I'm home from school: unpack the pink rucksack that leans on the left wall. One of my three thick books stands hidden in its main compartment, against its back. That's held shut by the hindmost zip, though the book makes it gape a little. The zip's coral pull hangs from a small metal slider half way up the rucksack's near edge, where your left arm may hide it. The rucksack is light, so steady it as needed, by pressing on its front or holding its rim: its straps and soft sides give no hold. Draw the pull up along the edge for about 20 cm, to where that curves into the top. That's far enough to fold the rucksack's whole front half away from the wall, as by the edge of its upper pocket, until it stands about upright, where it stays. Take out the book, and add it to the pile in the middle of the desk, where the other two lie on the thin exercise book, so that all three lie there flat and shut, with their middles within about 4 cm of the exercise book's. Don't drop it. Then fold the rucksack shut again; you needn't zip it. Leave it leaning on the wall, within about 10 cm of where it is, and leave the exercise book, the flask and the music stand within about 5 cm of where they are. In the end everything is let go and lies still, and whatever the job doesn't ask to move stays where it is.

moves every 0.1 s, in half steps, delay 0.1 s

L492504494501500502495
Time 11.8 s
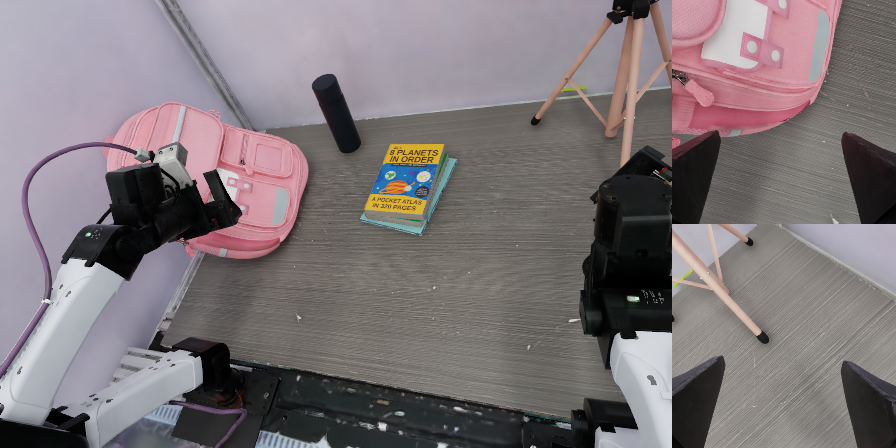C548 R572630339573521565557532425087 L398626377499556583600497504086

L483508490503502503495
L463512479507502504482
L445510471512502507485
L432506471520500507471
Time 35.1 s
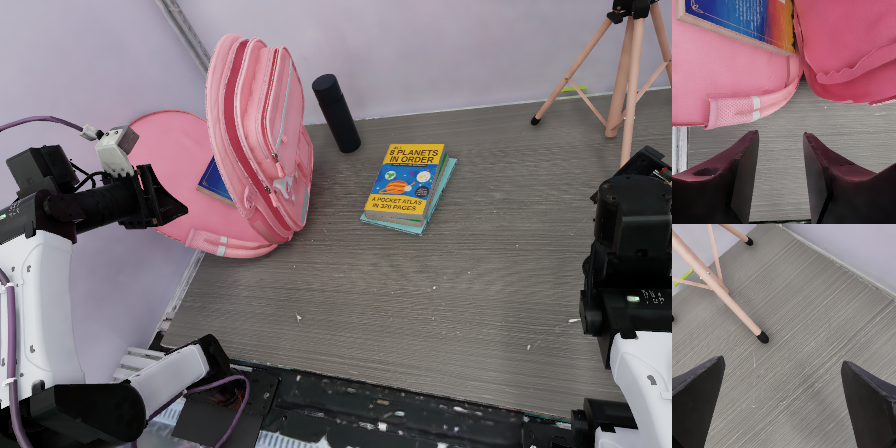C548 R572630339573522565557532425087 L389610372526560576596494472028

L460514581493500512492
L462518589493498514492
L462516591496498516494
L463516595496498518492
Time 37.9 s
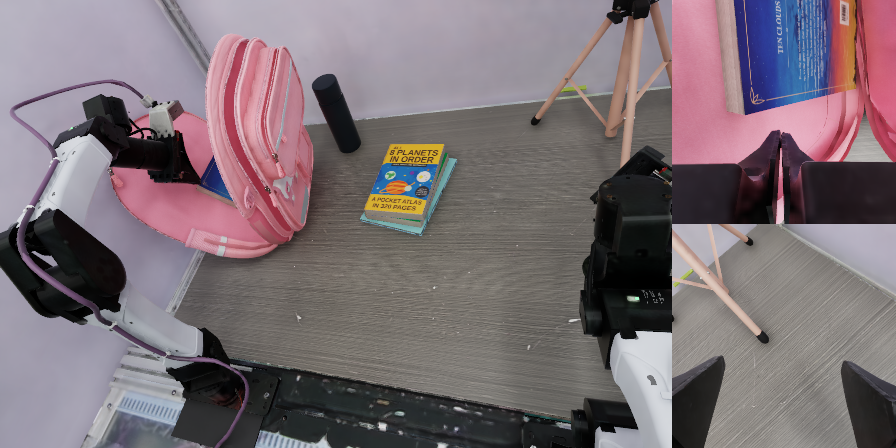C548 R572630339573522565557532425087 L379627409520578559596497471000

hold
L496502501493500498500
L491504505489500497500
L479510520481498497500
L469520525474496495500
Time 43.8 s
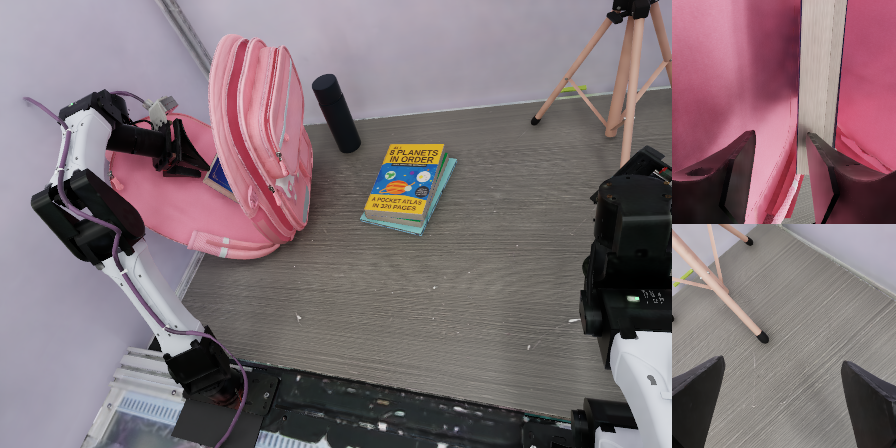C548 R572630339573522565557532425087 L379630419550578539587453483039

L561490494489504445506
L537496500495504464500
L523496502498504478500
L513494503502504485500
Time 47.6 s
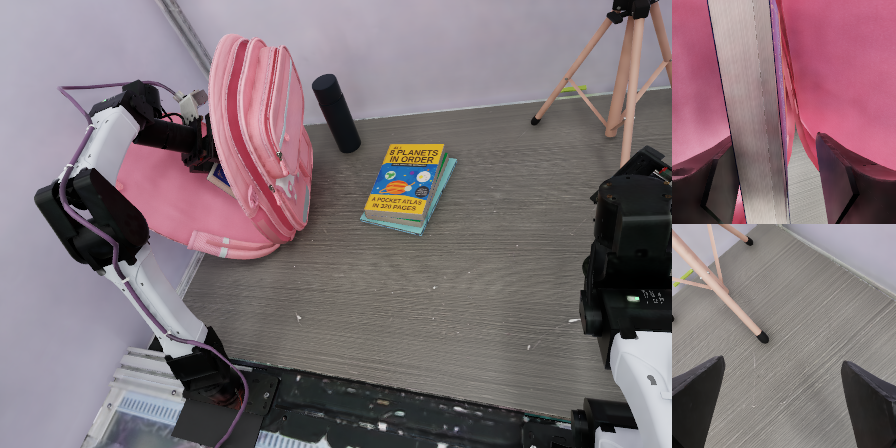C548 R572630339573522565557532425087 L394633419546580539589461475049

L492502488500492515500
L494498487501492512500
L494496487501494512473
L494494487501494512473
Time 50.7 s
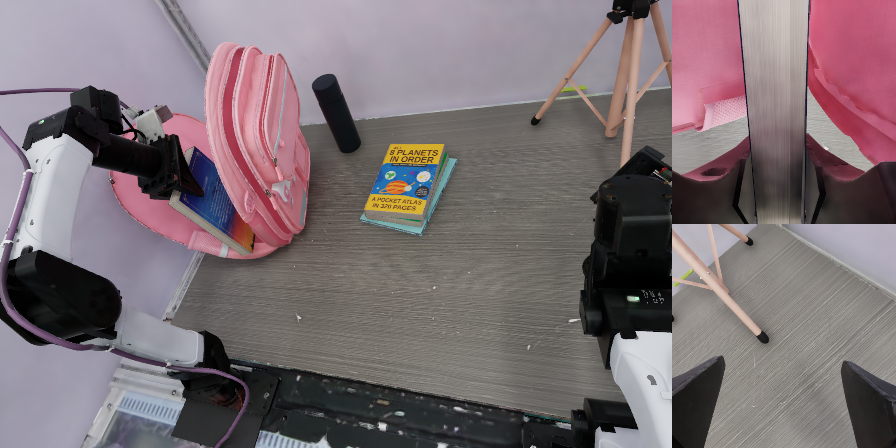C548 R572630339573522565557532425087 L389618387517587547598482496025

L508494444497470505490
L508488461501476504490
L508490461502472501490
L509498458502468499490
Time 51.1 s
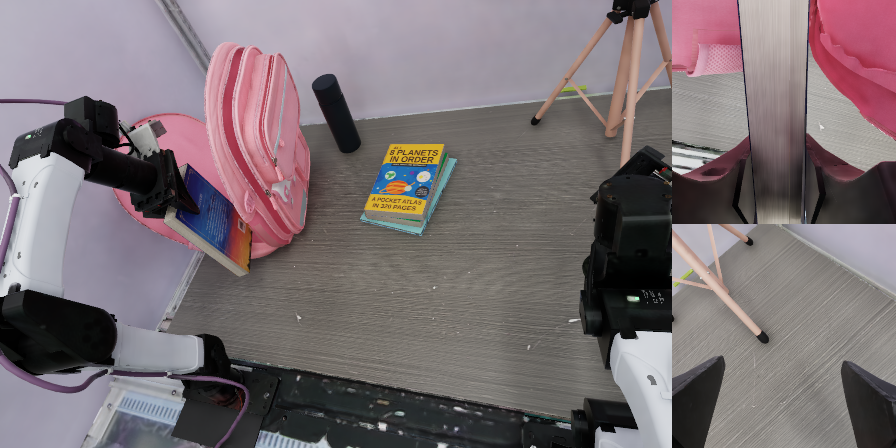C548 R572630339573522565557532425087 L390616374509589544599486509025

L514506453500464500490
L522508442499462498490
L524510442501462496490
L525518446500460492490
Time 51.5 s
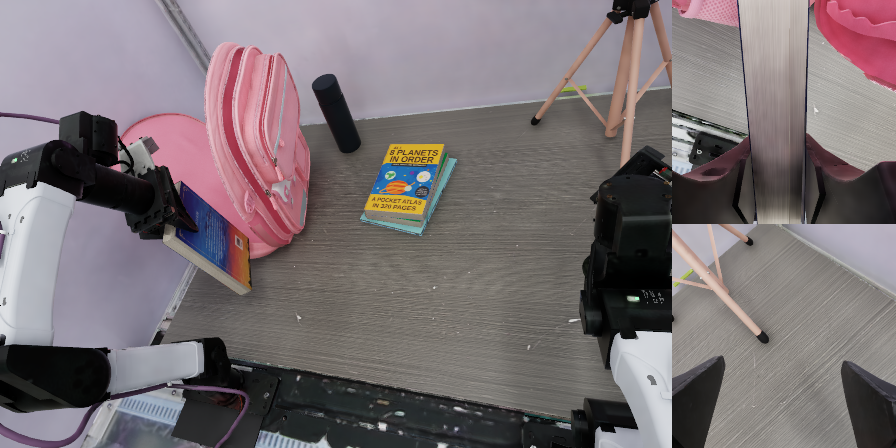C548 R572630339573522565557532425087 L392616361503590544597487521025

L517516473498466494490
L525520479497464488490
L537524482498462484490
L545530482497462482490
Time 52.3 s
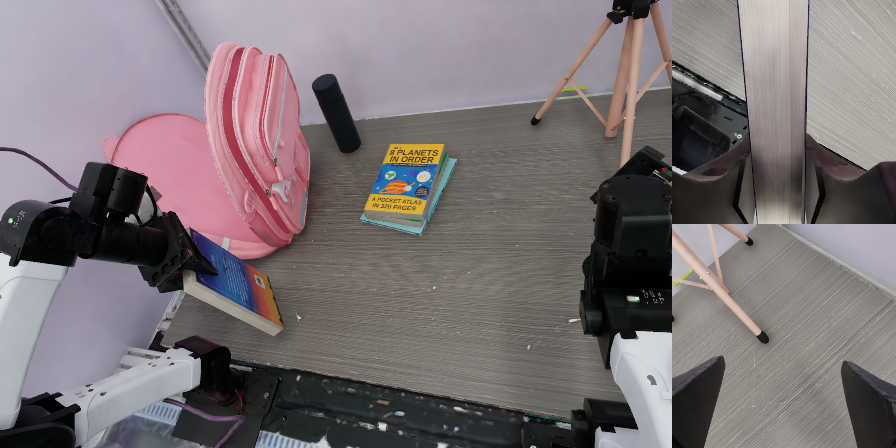C548 R572630339573522565557532425087 L404623340507591540588476541025

L590504505502466470490
L602496508504468470490
L582496521504470476490
L589490530508470477490
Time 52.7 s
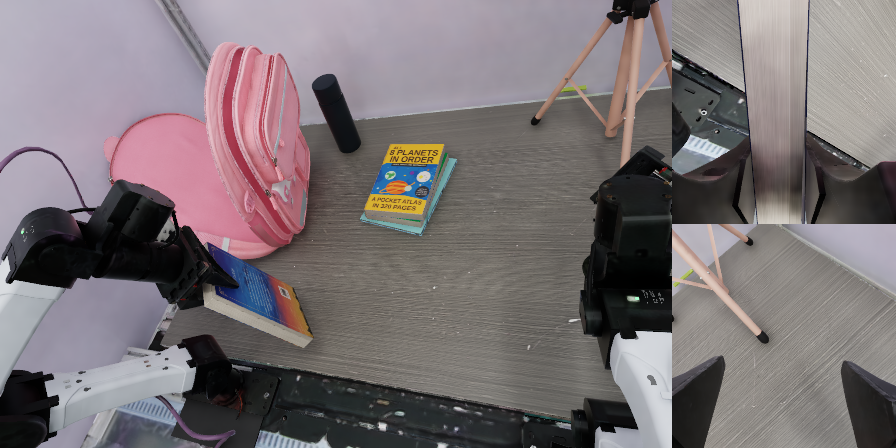C548 R572630339573522565557532425087 L414624333516591538583467545025

L599482538513472478490
L620474538518478476490
L616474537518482476490
L620462546524478473490
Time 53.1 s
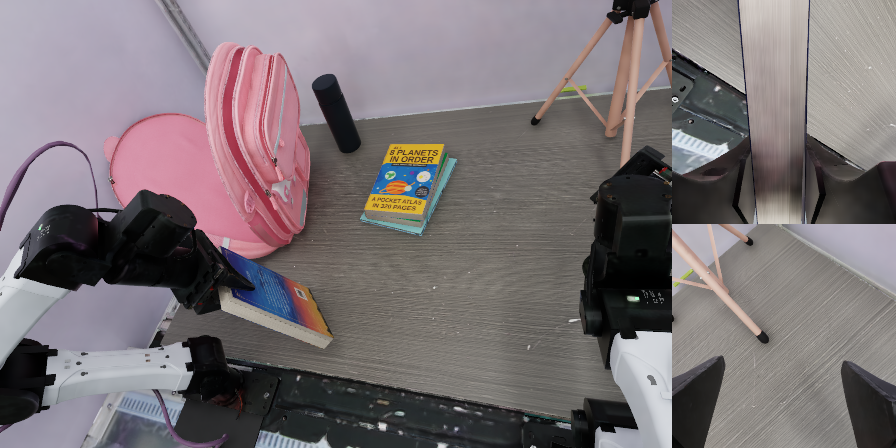C548 R572630339573522565557532425087 L422625331518591539580464548025

L624452554530476471490
L632442553535478470490
L617450551530480473490
L619452557532480473490
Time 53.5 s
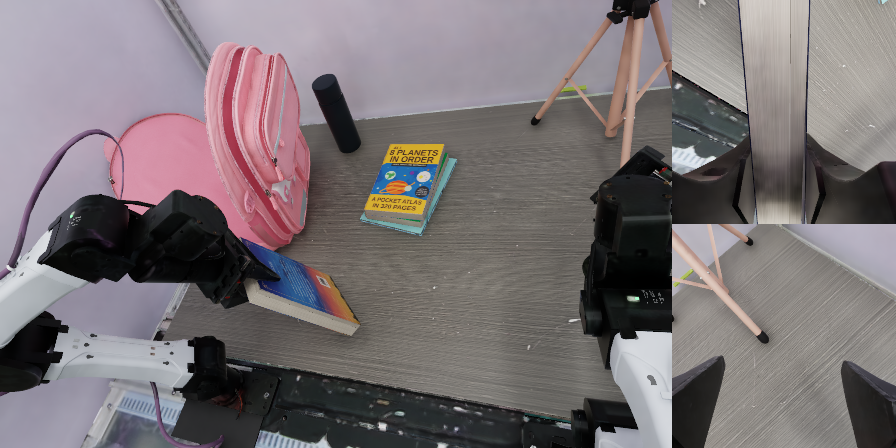C548 R572630339573522565557532425087 L433623333520587544577458548025

L618450561534478474490
L629444565539478475490
L617450558534482474490
L617450564536480472490
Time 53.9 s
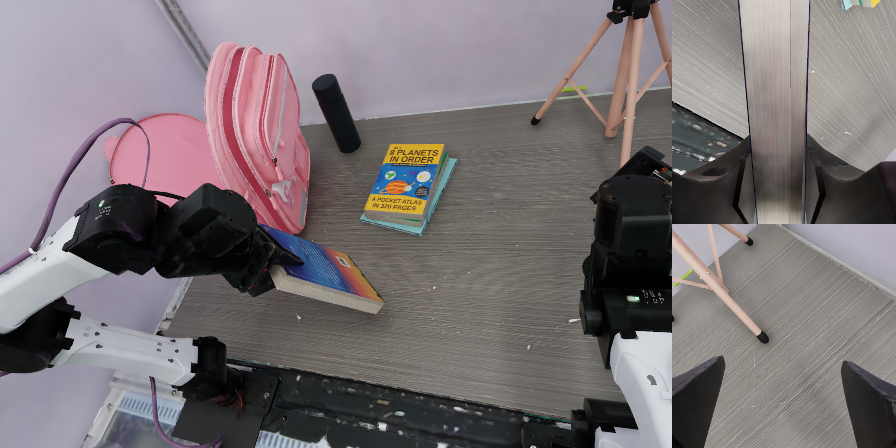C548 R572630339573522565557532425087 L444620336520583552574453547025

L613452573538478473490
L621448581541476475490
L608452570537478476490
L604456580536476474490
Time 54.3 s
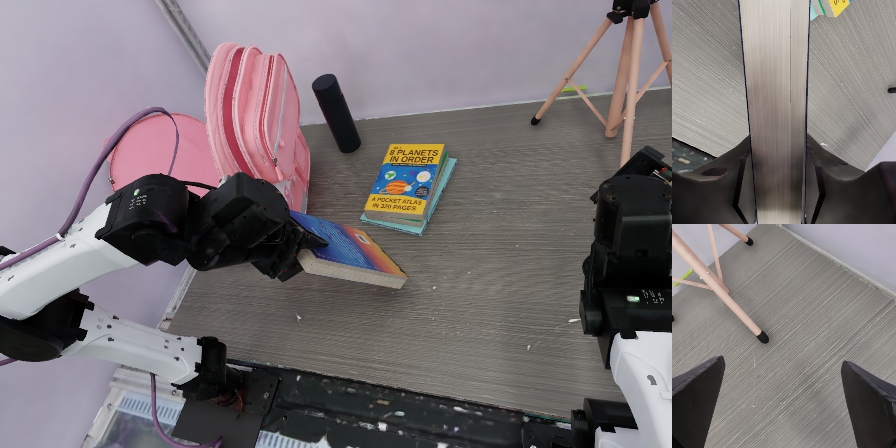C548 R572630339573522565557532425087 L454619341520578560571447546025

L597458590536472474490
L601460605539468475490
L604464617539464475490
L600466624541462475490
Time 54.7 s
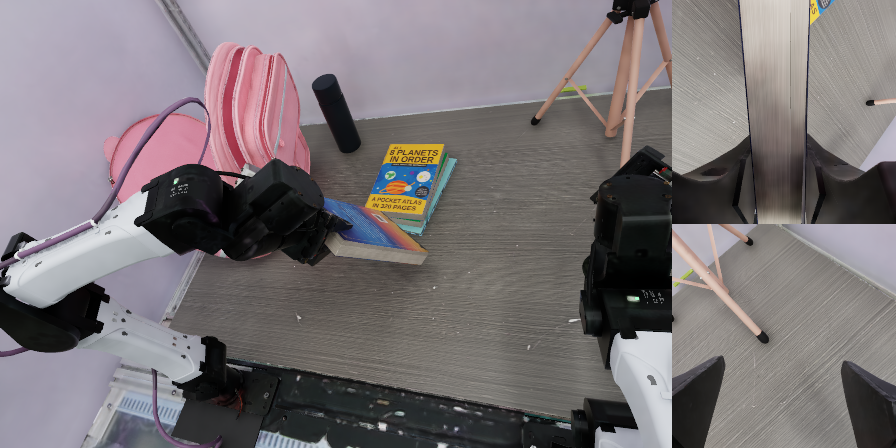C548 R572630339573522565557532425087 L463619348518573566568442546025

L594464626540462473490
L588462627538464471490
L584462629537464469490
L583464631537464469490
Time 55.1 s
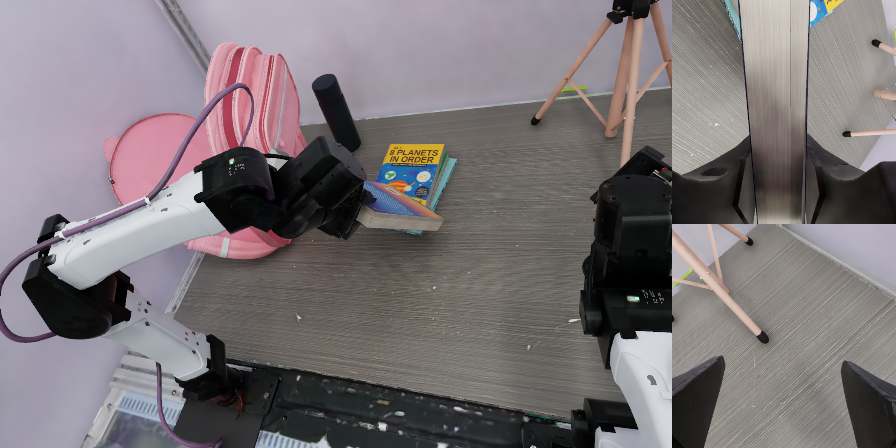C548 R572630339573522565557532425087 L472621360511568572561438549025

L567462604534470474490
L558464607533472475490
L549466613531472475490
L545466622531470475490
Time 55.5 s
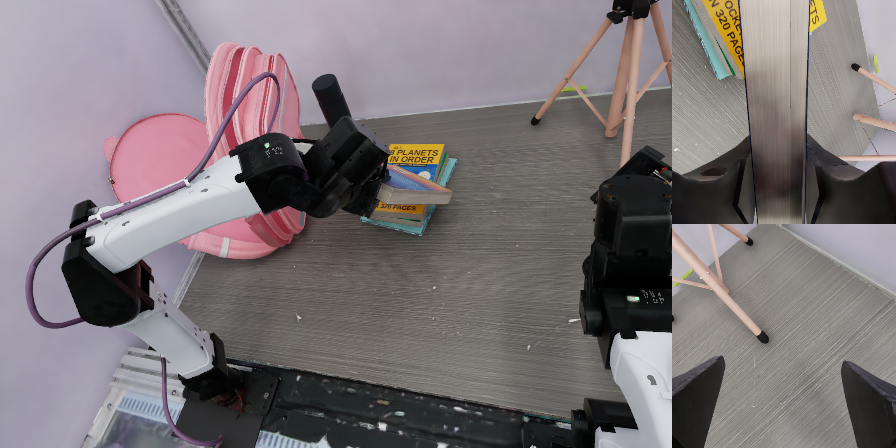C548 R572630339573522565557532425087 L478623371508565575555434552025

L543466613529472478490
L537472600528476480490
L534470586526480483490
L531468583526482483490
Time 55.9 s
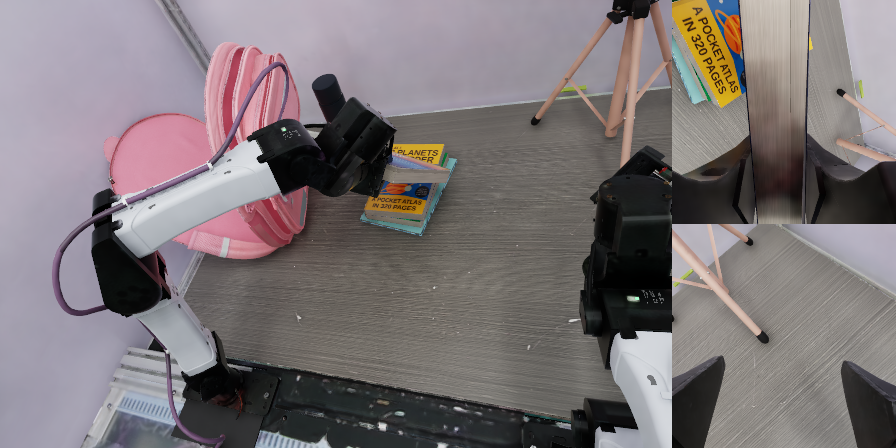C548 R572630339573522565557532425087 L479625382503564577548432555025

L534466580526482483490
L531468577526484483490
L531468568524484483490
L532468564524486483490
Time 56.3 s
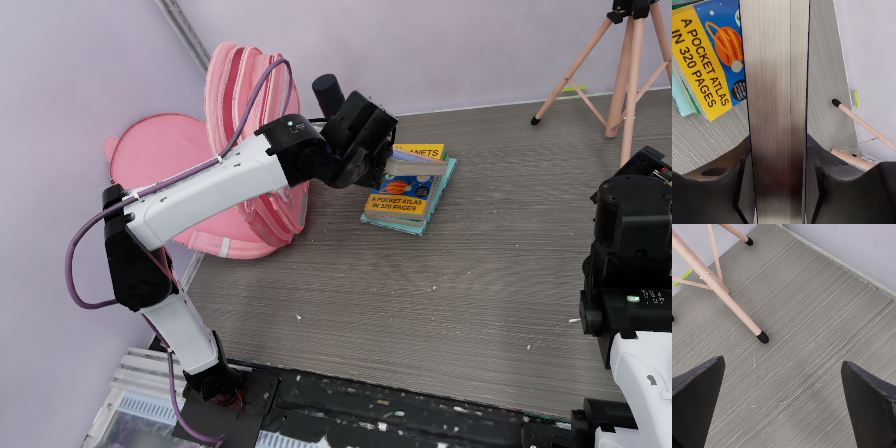C548 R572630339573522565557532425087 L480626387501564577547431556025

L531468562524486483490
L531468562524486483490
L531468560524486483490
L530468558523486484490
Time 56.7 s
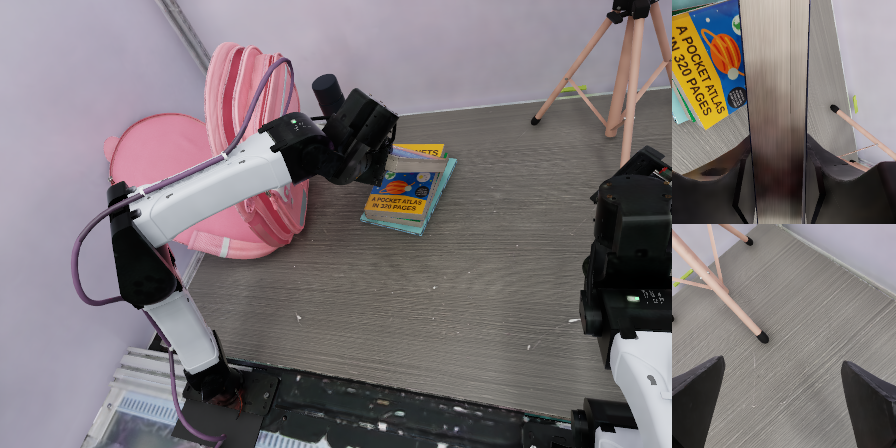C548 R572630339573522565557532425087 L480627389500563577546431556025

L531466554523486484490
L530464550523488484490
L529466546523488484490
L527466545523488486490
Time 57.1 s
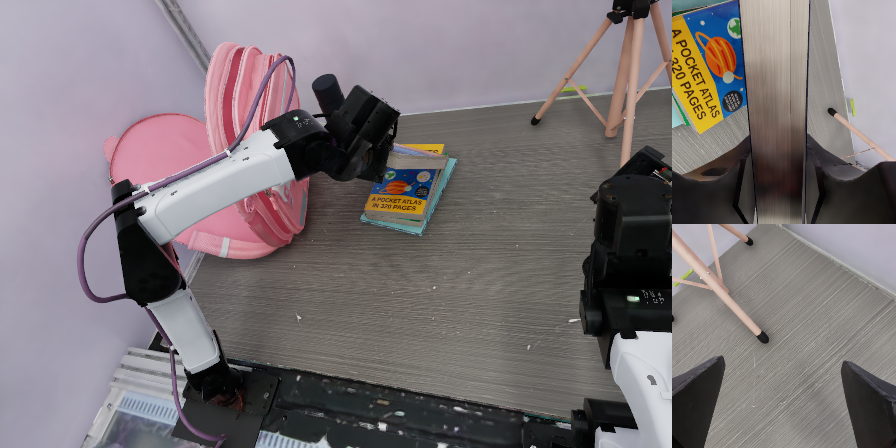C548 R572630339573522565557532425087 L480627391499563578545431557025

L527468545523488486490
L527466545523488486490
L524468541523488486490
L516468537521490486490
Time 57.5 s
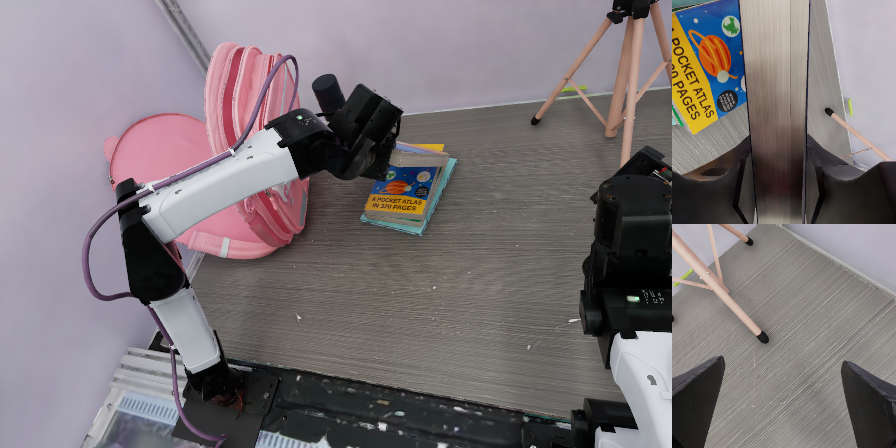C548 R572630339573522565557532425087 L482627392500562578544430556025

L510466528520490488490
L506470521514492490490
L504478514511494493490
L503488505505498495490
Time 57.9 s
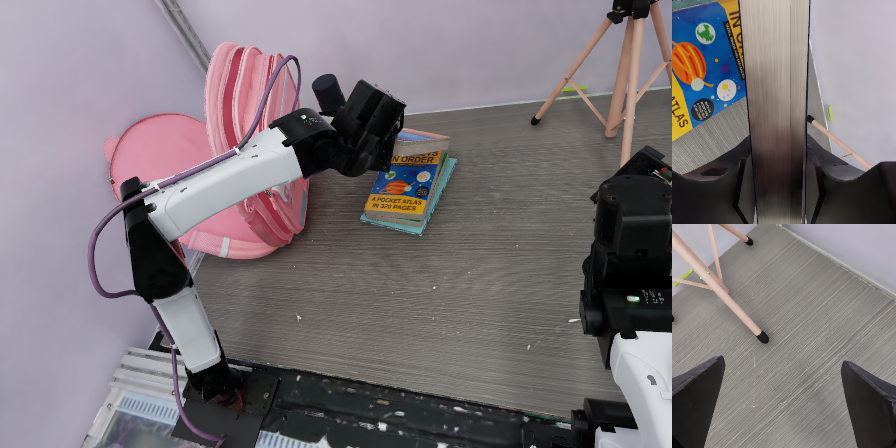C548 R572630339573522565557532425087 L483624396499556583540424552025

hold
L501504498
L499506496
L499506496
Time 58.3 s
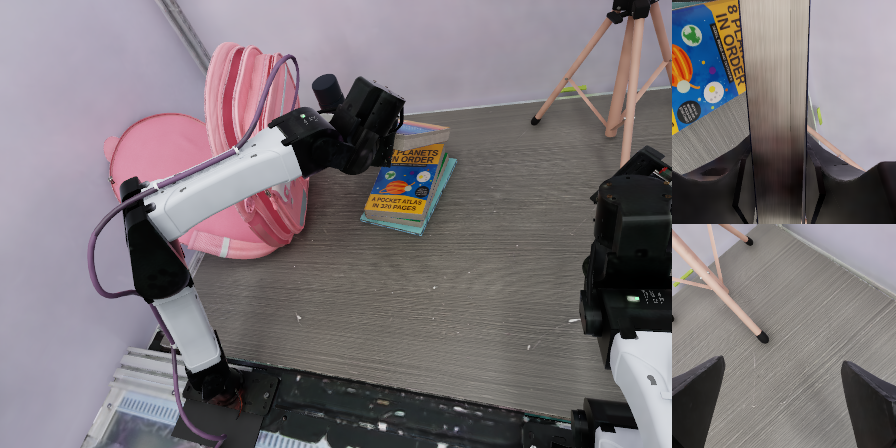C548 R572630339573522565557532425087 L484622397499554584537422550025

L499508496
L499508496
L499508496
L499506496
L499506496
L499506496
L504512499499502498490
L508518500501502496490
L511534501
L515540502
L515542502501502496490
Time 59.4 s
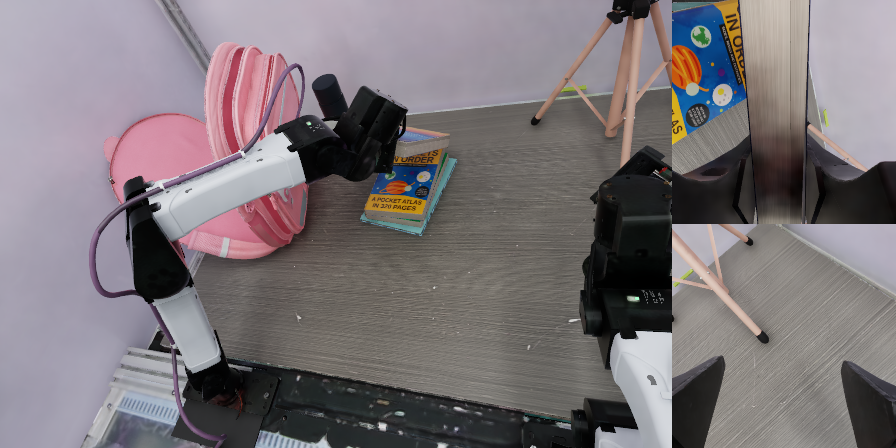C548 R572630339573522565557532425087 L484627397499555584538423551025

L515542502
L513536501499502498490
L511536501
L510528499
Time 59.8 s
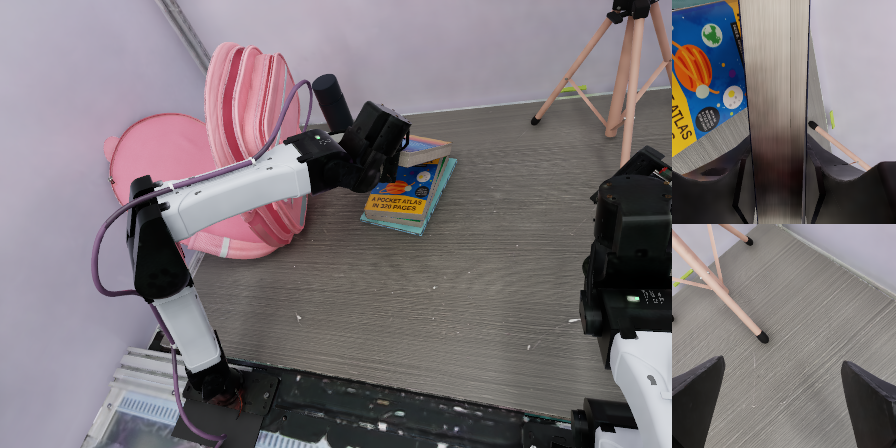C548 R572630339573522565557532425087 L484632397499554584538423551025

L510522499
L510518499
L510518499
L508522498498500499516
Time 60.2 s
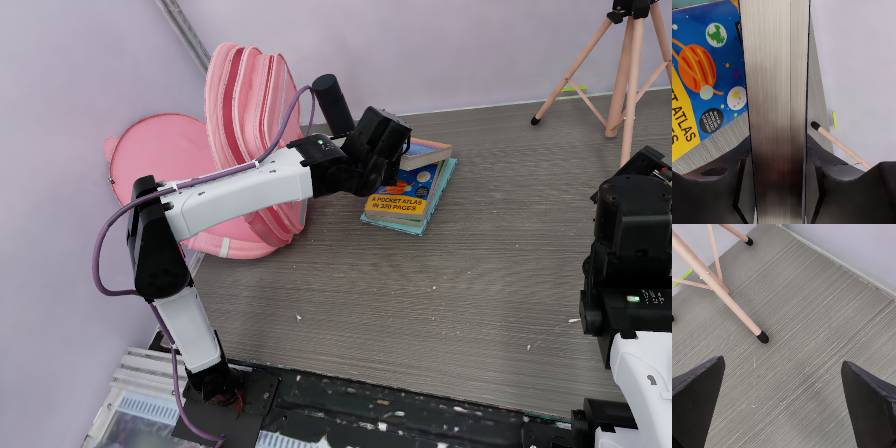C548 R572630339573522565557532425087 L484634397499554584538422551025

L505526497498500501517
L505528495498502501540
L499538490497502505527
L494552485495504512533
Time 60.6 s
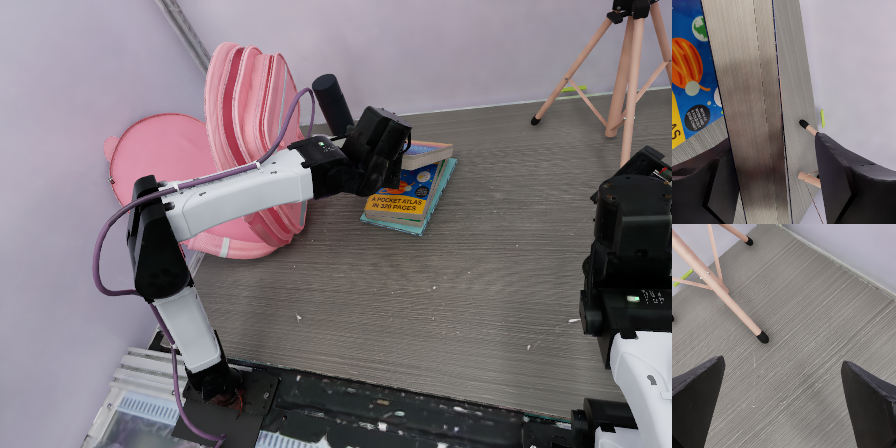C548 R572630339573522565557532425087 L485633398501552585532419549056

L490558480495506514516
L485568475495508518512
L482580470493510520500
L482580463494512524500
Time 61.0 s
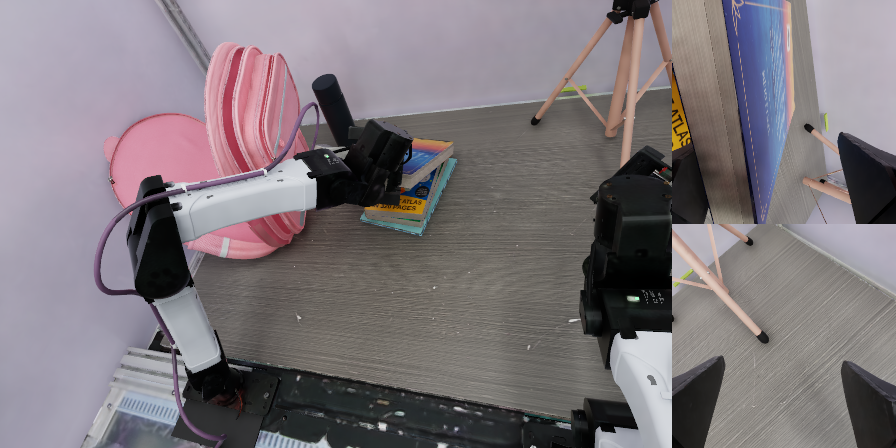C548 R572630339573522565557532425087 L484639397500552586532419549081

L483576459494514524500
L481568453493516529500
L476564449492518533500
L469552440492520539500
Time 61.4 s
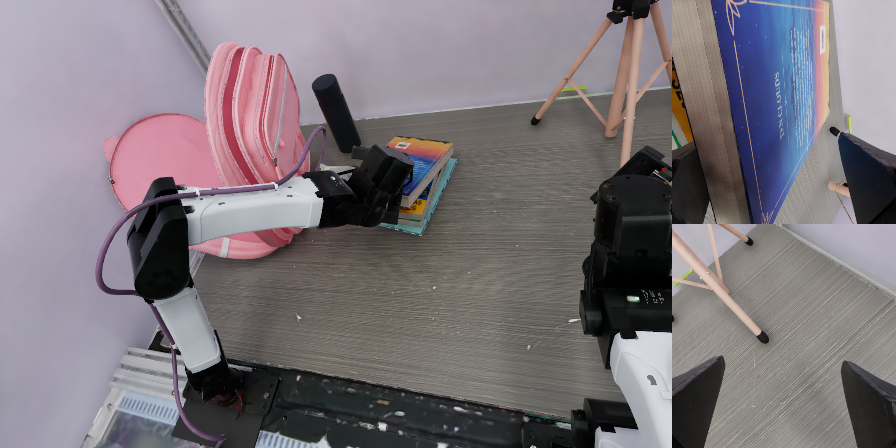C548 R572630339573522565557532425087 L481649394499553585537421549082

L466540435492522541500
L460524430494522541500
L458514428494520539500
L448510421496520538500
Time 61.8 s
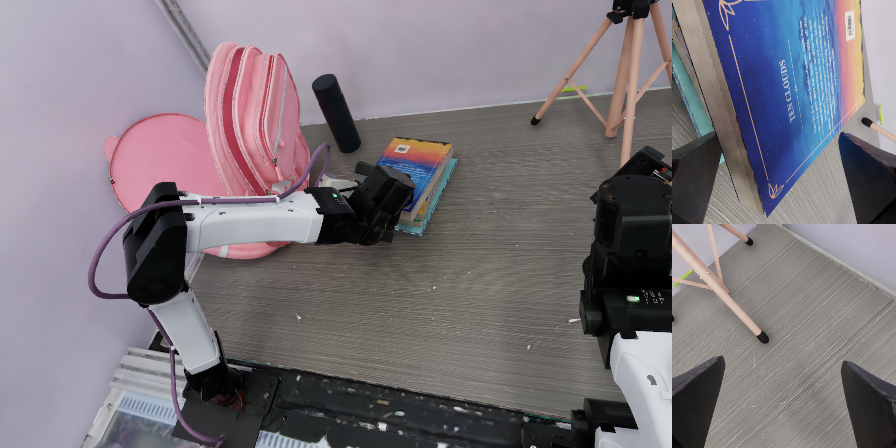C548 R572630339573522565557532425087 L479654388499553585548426547082

L439510413496520540500
L425516404494524547500
L416524403492528556500
L407524407492530562495
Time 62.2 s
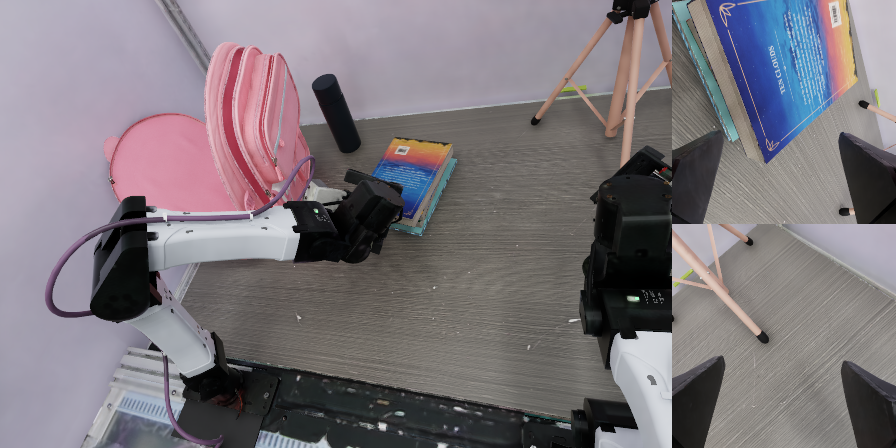C548 R572630339573522565557532425087 L475648378503549587554426540082

L401522411493534566495
L414528428491528560500
L410526435491530560500
L405524441492530562500
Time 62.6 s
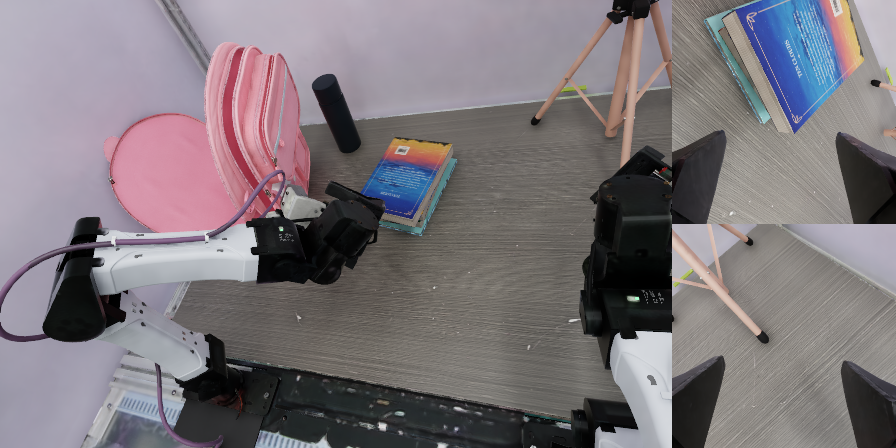C548 R572630339573522565557532425087 L467642369507547588564430532078

L406530442492530564500
L395514441494536564500
L387508441495540568500
L371502444494544572495
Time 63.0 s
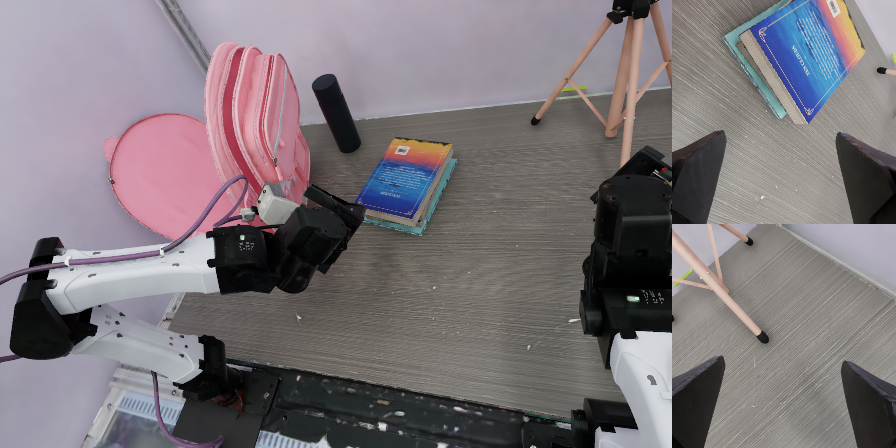C548 R572630339573522565557532425087 L459637364510545589572435525078

L370494446495546574495
L372500454495548574494
L375512457494550576500
L381520466494550578500
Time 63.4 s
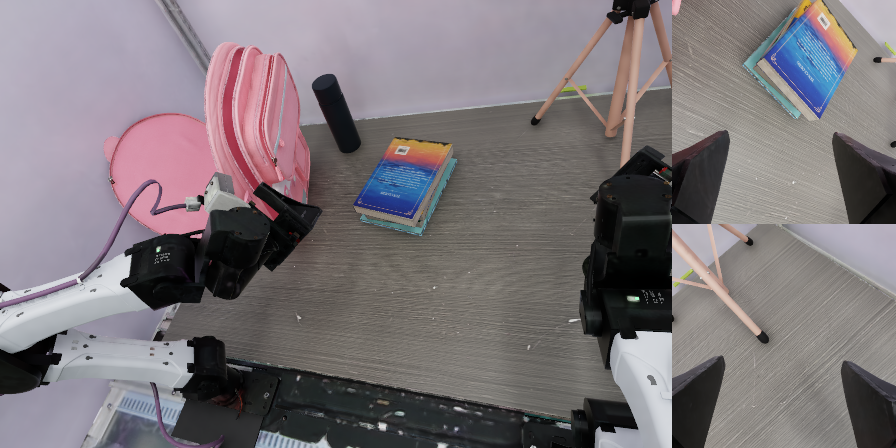C548 R572630339573522565557532425087 L441623359519539590581442508072

L388518470494550576500
L402518475495548574500
L415510477493546568500
L433502481496544561494
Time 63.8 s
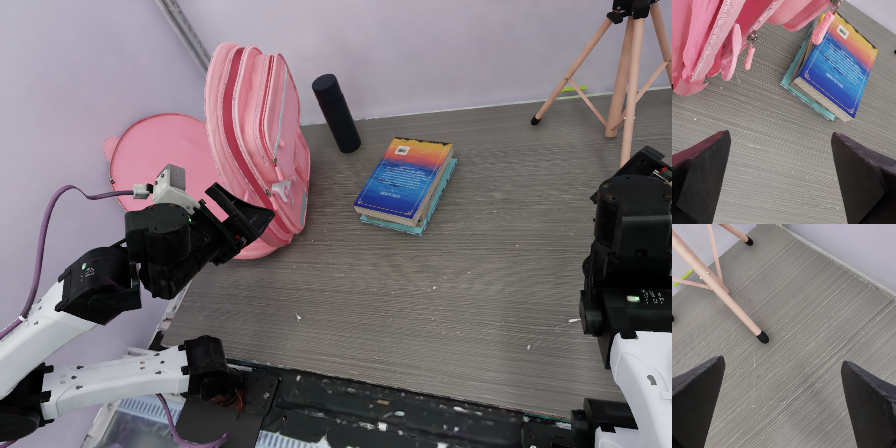C548 R572630339573522565557532425087 L425616359522537590589454497071

L444500484497540557495
L460510488494536553494
L471518491490532548500
L485524492488530540500
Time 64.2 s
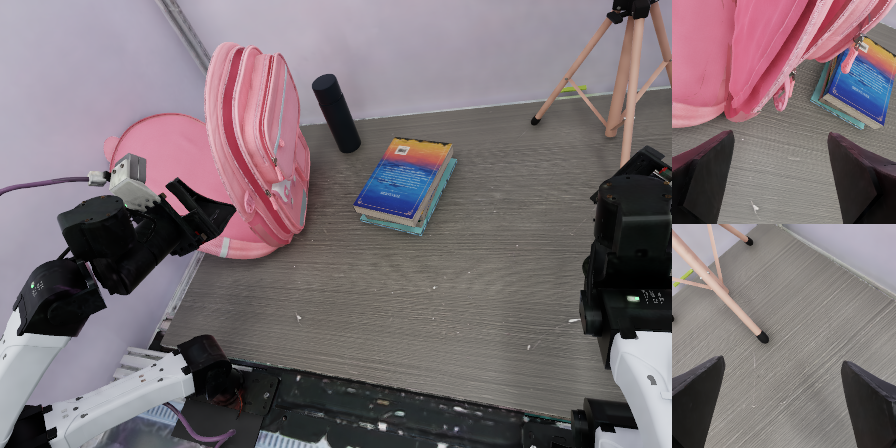C548 R572630339573522565557532425087 L411607361519532593595469491065

L499532490484528533500
L513536486483528527500
L517534485483526521500
L515534486482524519500
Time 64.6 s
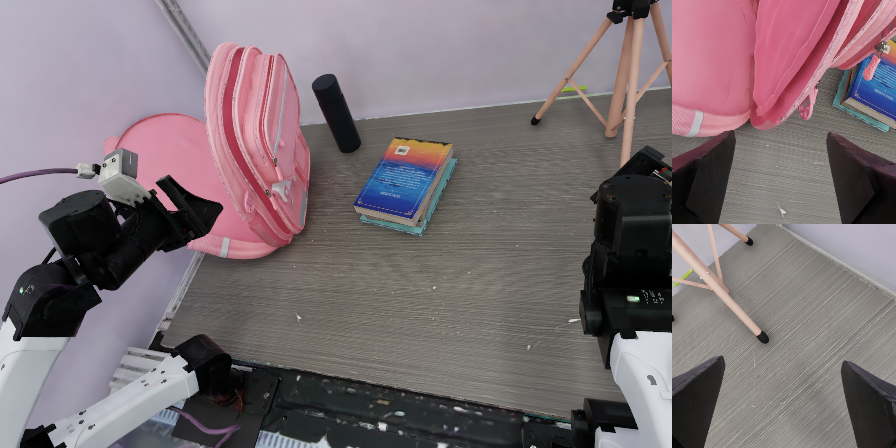C548 R572630339573522565557532425087 L406606362517532593597477490064

L515536488482520519500
L515536488482520517500
L519536485481520515500
L519536487481520515500
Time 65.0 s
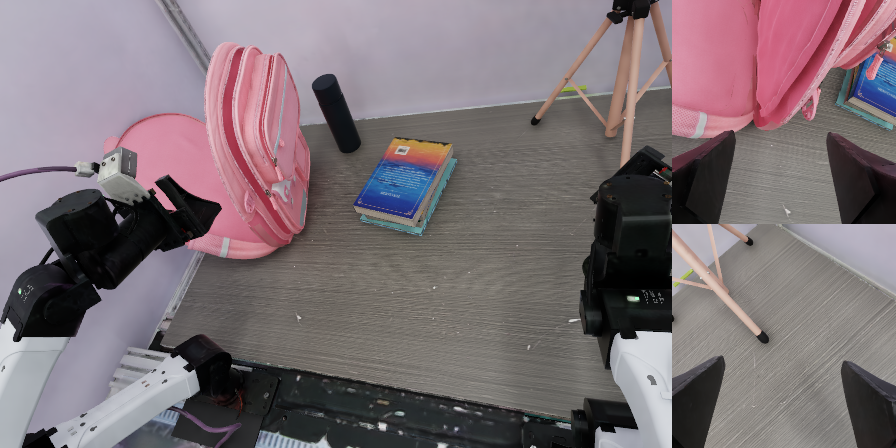C548 R572630339573522565557532425087 L405605363517532593597479489064

L521536486481520515500
L519536487481520515500
L517536487483518515500
L511532489484514510500
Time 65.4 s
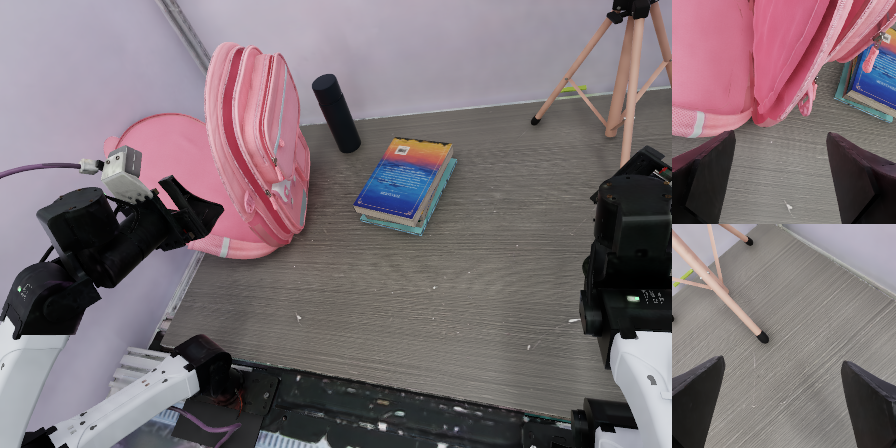C548 R572630339573522565557532425087 L407606362520535591597481486064

L508522490489508507500
L502512493495504503500
L501502496
hold
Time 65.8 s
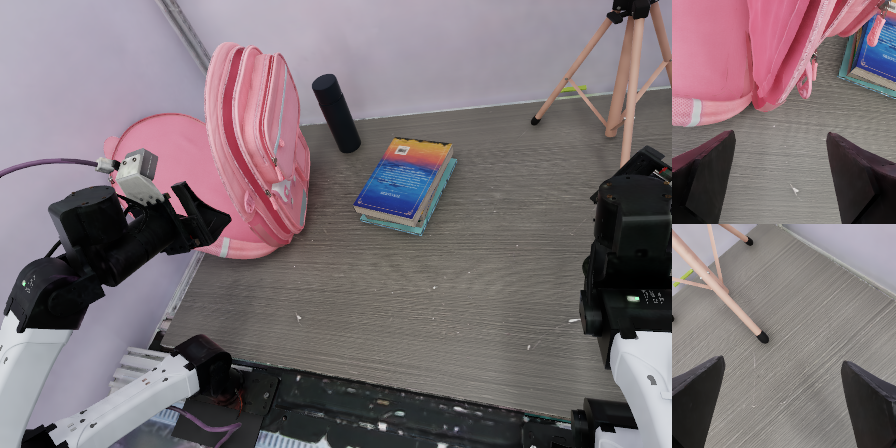C548 R572630339573522565557532425087 L408610361522542588597485482064

L500496500
L501494502
L501494502
L501496502
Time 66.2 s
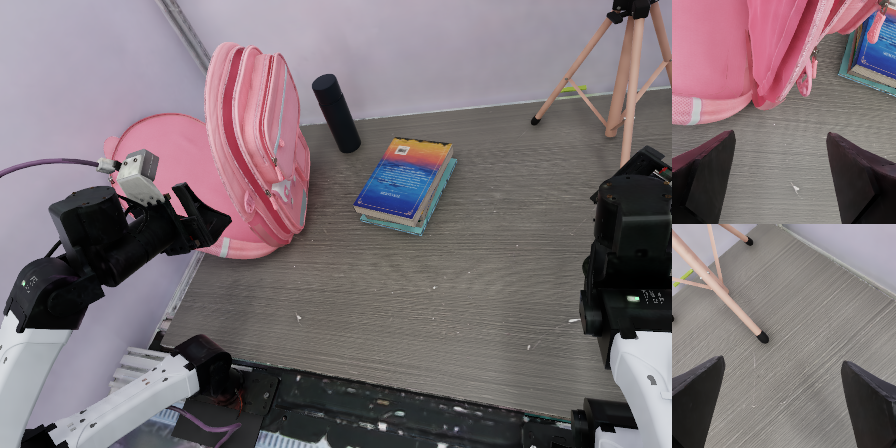C548 R572630339573522565557532425087 L408610360523542588597485482064

L501496502
L501496502
L501496502
L501496502
L506490513505500495500
L513484524509500494500
L520484542509502494500
L526492557507502496500
L527504571502502499494
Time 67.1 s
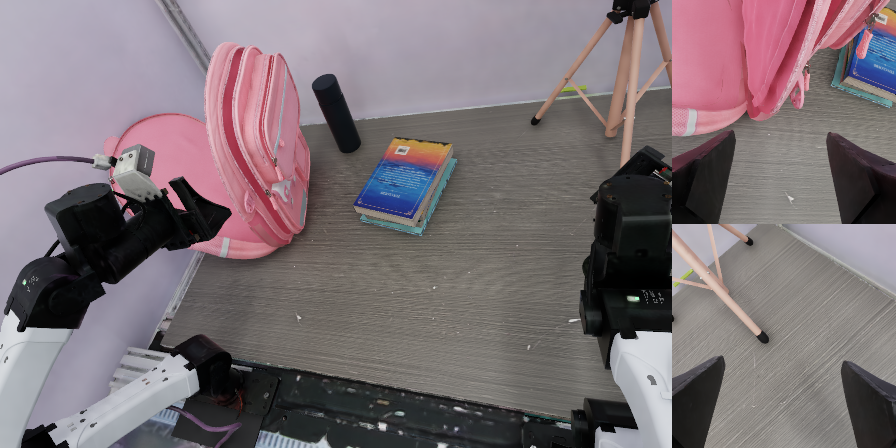C548 R572630339573522565557532425087 L409608363524538589597483482064

L529512577501504502494
L526520572497504503492
L522524565497506503500
L511522549496506501493
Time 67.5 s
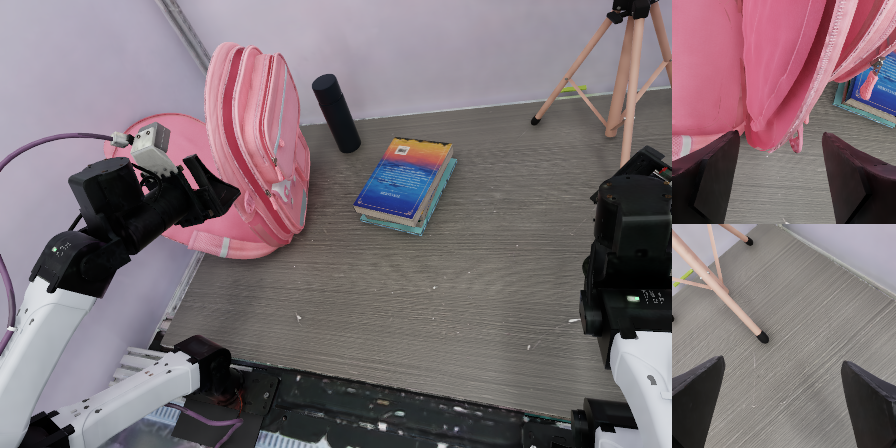C548 R572630339573522565557532425087 L412609374522539589597483483057

L498518538497506497495
L472510526499504490492
L454506523500504485495
L437510521500502484500
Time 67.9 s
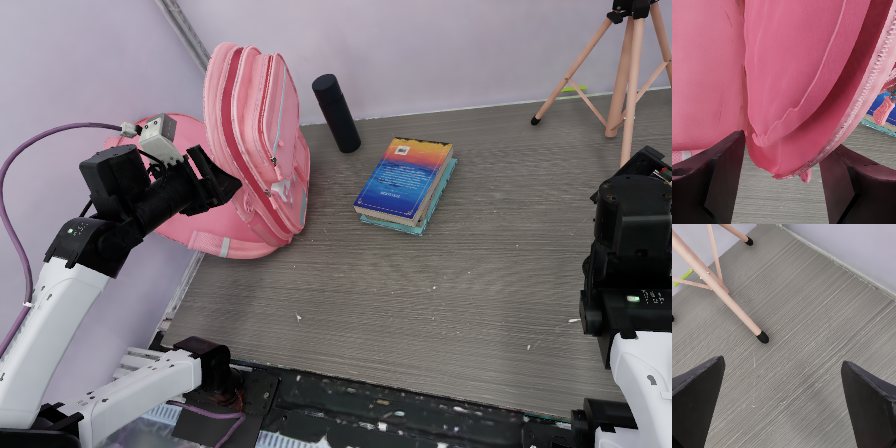C548 R572630339573522565557532425087 L410610380522540589597480485049

L432512518502500483500
L456514512502506485500
L458518511502506485500
L454520512502506485500
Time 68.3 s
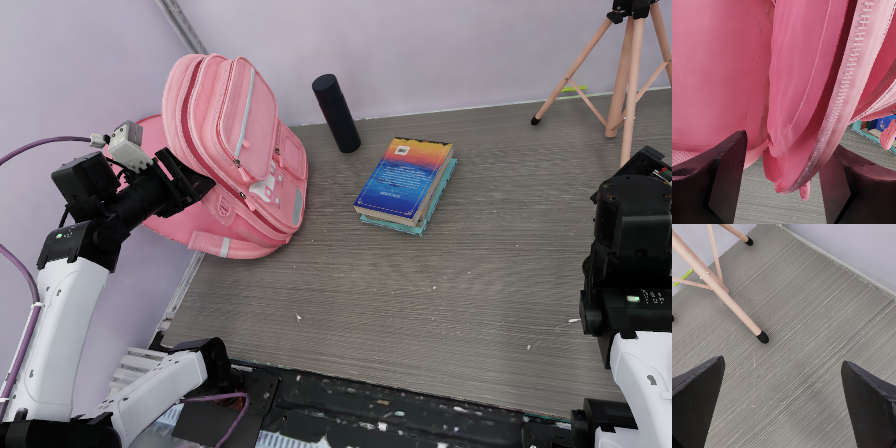C548 R572630339573522565557532425087 L397610384518538591596473493048

L458520511503506487500
L448528514502502485500
L448536516502504485500
L456534514500504485500
